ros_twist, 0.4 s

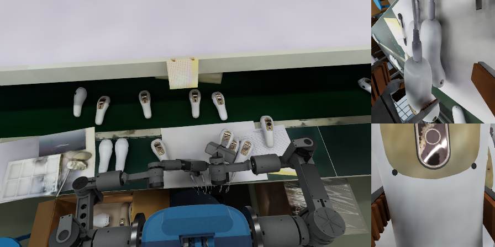R 388 -179 94, 45 -26 -85, -49 -87 1, 52. L 309 -91 97, 12 -82 -56, 36 56 -75, 61. Camera 22 14 1124, 46 -1 -89, -6 -100 -2

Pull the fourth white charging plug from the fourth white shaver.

right_twist: {linear: {x: 0.000, y: 0.000, z: 0.000}, angular: {x: 0.00, y: 0.00, z: 0.00}}
right_gripper: {position: 0.011}
left_twist: {linear: {x: -0.019, y: -0.027, z: 0.004}, angular: {x: -0.06, y: 0.01, z: -0.03}}
left_gripper: {position: 0.060}
